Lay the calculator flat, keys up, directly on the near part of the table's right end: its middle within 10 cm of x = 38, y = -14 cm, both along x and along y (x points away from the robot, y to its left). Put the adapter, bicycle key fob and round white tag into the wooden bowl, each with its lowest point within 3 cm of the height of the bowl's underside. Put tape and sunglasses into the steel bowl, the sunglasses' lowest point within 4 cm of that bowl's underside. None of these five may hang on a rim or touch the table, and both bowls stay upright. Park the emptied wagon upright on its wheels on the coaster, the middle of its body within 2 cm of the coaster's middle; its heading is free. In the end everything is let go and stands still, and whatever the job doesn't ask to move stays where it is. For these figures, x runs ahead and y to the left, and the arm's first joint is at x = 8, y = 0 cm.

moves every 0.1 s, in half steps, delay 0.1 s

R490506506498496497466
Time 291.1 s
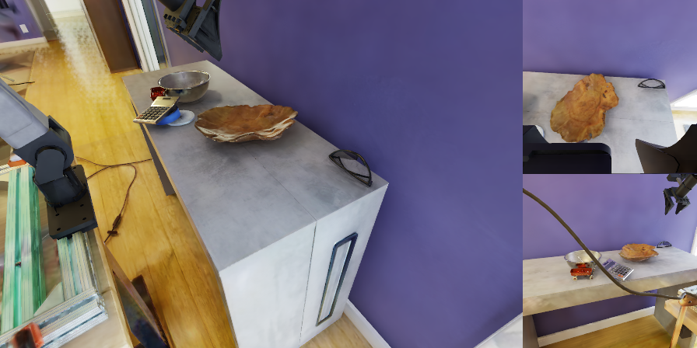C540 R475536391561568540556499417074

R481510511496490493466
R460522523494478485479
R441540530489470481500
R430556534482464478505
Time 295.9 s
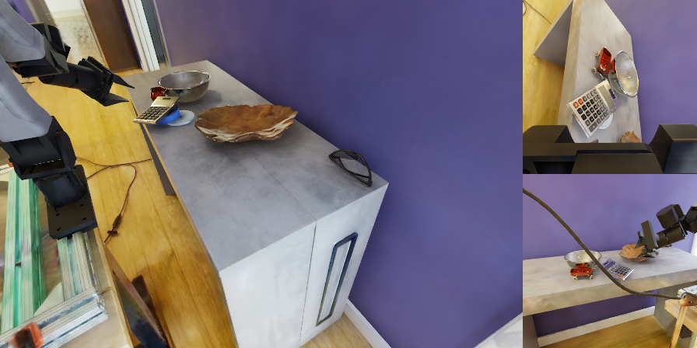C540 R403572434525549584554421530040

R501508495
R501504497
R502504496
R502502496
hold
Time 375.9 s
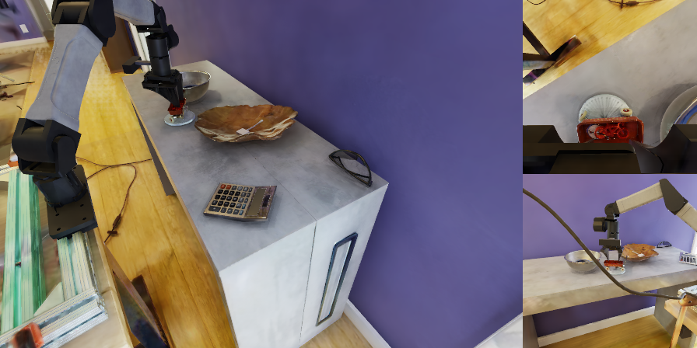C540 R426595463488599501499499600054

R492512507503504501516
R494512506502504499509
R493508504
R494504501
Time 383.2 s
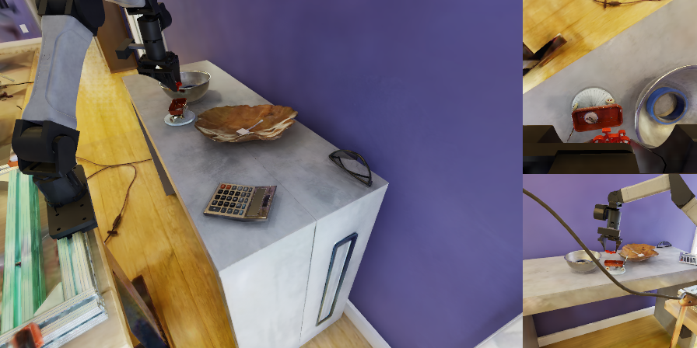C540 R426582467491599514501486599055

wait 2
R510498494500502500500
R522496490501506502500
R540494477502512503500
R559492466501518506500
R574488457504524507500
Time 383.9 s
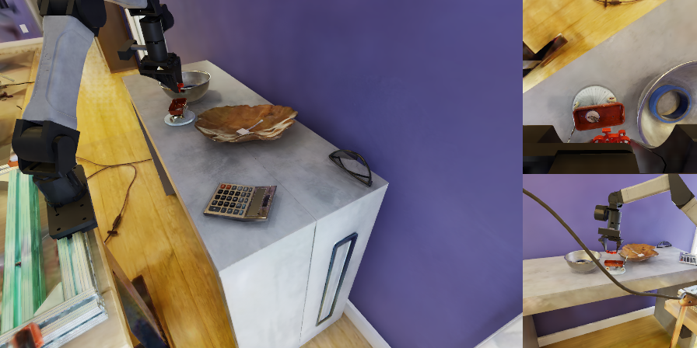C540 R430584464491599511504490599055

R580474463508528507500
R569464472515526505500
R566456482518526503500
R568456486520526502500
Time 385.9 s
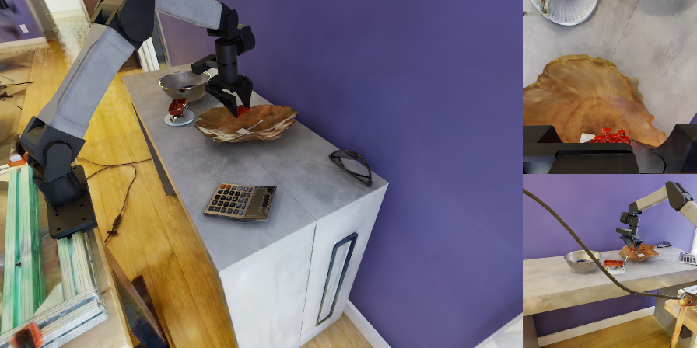C540 R481595441494599515557491582055

R514526513507500500500
R513516515508500498500
R512514516508500498500
R511514515508500498500
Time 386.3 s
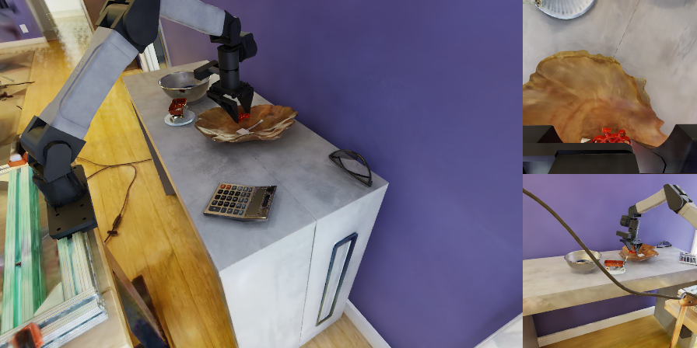C540 R481598441493599513557493582055

R510518513507500500500
R510520513507500500500
R510516513507500500500
R511510515508500498500
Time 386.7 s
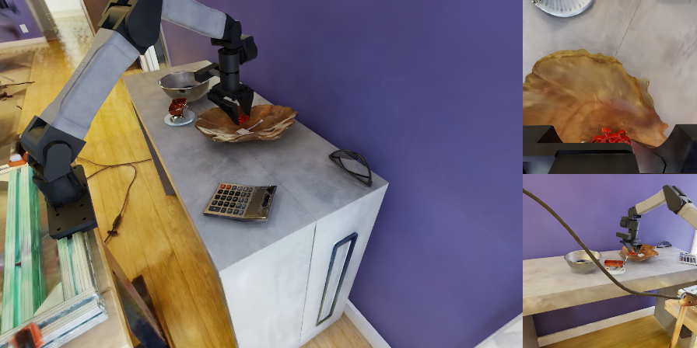C540 R481601440492599512557494582055

R512502516510500497514
R512500516510500497511
R512500516510500497507
R512500516510500497500
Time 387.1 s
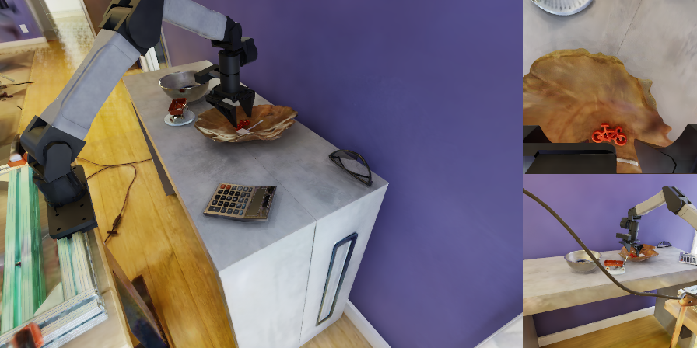C540 R481601440492599512557494582067

R510500513508500498500
R505500509
hold
hold
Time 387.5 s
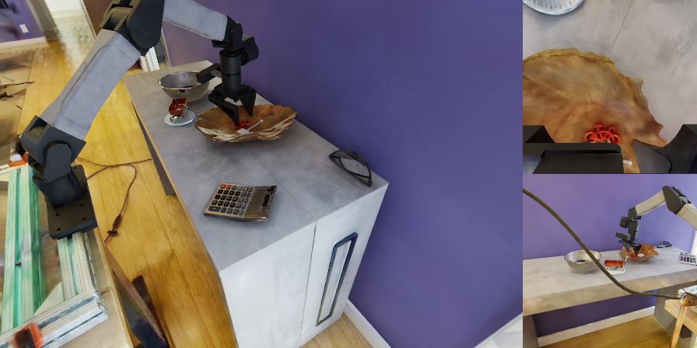C540 R482601442494599516558490581065

hold
R497502495
R497502495
R498502497
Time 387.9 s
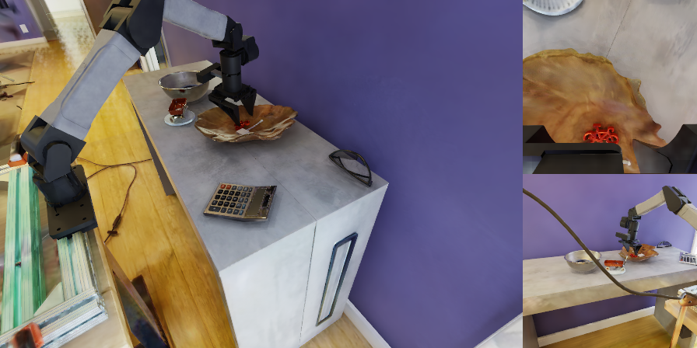C540 R482601443494598517558490581065

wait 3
R501486502502498499500
R504474502503498498500
R507444508508500493500
R510416513513500490500
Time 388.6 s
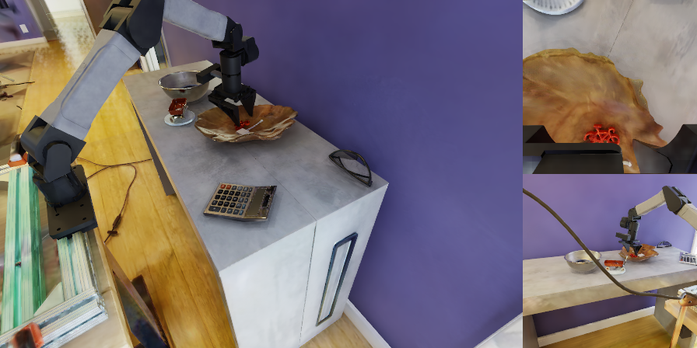C540 R482601442494598516557490582065

R505392513516498488500
R499374514517496486500
R471384522514486488495
R442408527508478491495
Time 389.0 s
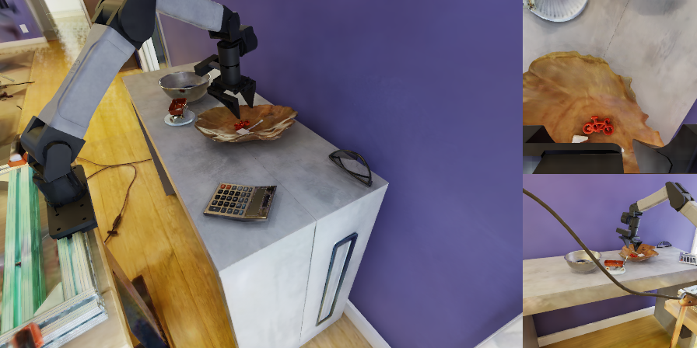C540 R483593444497598521556484581064

R440442521501478495493
R421464527498474497493
R418470529497470495493
R410466529496468493493
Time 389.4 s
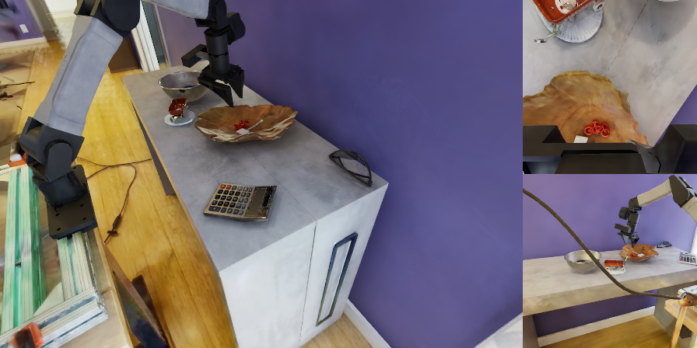C540 R473589447495598521545483588048

R434456526500474493493
R438448529501474490495
R436450525501472490500
R422454525498468489500
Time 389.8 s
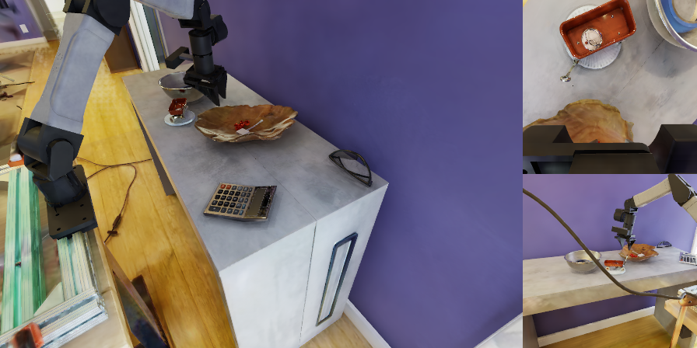C540 R463588452493598519534484593042

R434458518498474489500
R431458521498472489500
R430458520497472490500
R425456523497468490500
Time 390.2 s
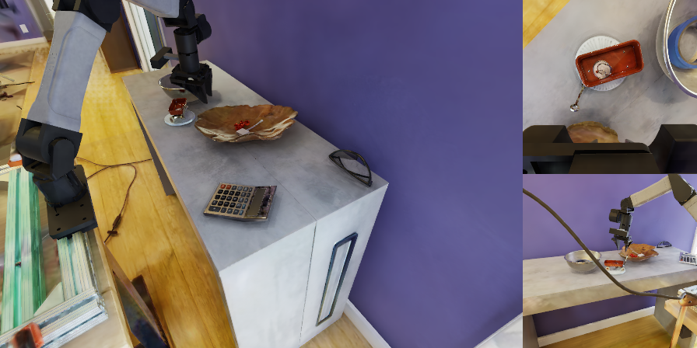C540 R450588457491598517518485597042

R439456515497474490500
R439462515497476490500
R449466511497480490500
R451468512497482490500
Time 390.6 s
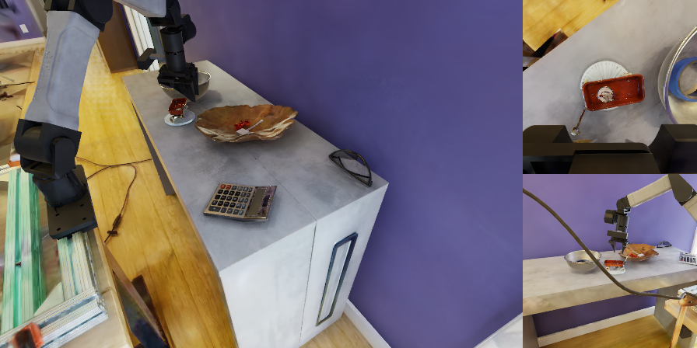C540 R440588459489598514506487599042

R461470509497486490500
R469478506495490491500
R479484503496494493500
R482490501494498494500
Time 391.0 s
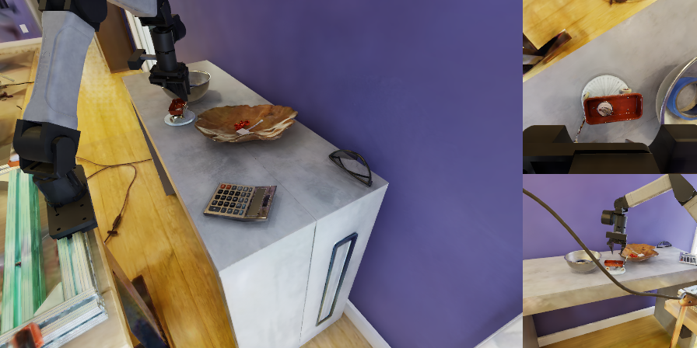C540 R434588461489599512499488599042

R483496498493498495500
R483500498492498493500
R482506497492500493500
R483512494490500494500
